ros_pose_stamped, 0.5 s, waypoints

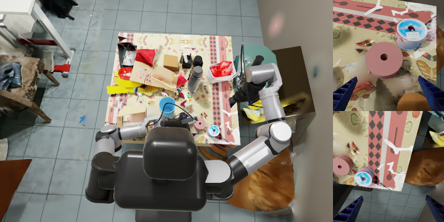R 386 -424 223, -10 -2 -100, 17 -98 0, 103. L 303 -186 54, 20 -75 -62, -97 -26 0, 103. Camera 13 -11 1206, 31 0 -95, 3 -100 1
right_pose: {position: {x: 0.3861, y: -0.4243, z: 0.2233}, orientation: {x: 0.995, y: 0.087, z: -0.049, w: 0.004}}
right_gripper: {position: 0.1034}
left_pose: {position: {x: 0.3029, y: -0.1862, z: 0.0539}, orientation: {x: 0.716, y: -0.547, z: 0.343, w: 0.265}}
left_gripper: {position: 0.1034}

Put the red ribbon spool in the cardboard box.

right_pose: {position: {x: 0.3858, y: -0.4260, z: 0.2233}, orientation: {x: 0.995, y: 0.085, z: -0.049, w: 0.005}}
left_pose: {position: {x: 0.3196, y: -0.2247, z: 0.0266}, orientation: {x: 0.714, y: -0.547, z: 0.348, w: 0.266}}
